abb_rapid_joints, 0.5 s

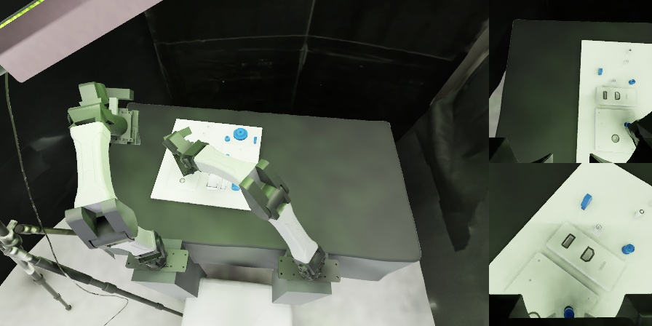R joints 56 130 109 -37 14 19, 319 179 51, 49 30 -82, 54 -84 2, 32. L joints 20 83 91 -66 11 17, 302 340 236, 56 0 -83, 0 -100 0, 42. Camera -170 -43 932, 52 3 -86, 6 -100 1
T_ROB_R: MoveAbsJ [56.2,130.4,109.4,-37.1,14.0,18.9], vmax, fine, tool0;
T_ROB_R: g_MoveTo 32.3;
T_ROB_L: MoveAbsJ [20.2,83.0,91.2,-66.2,11.0,17.1], vmax, fine, tool0;
T_ROB_L: g_MoveTo 41.7;

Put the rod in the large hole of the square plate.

T_ROB_R: MoveAbsJ [48.4,114.2,96.5,-40.0,13.2,18.9], vmax, fine, tool0;
T_ROB_R: g_MoveTo 31.9;
T_ROB_L: MoveAbsJ [5.2,84.2,85.8,-61.2,2.9,4.7], vmax, fine, tool0;
T_ROB_L: g_MoveTo 42.2;
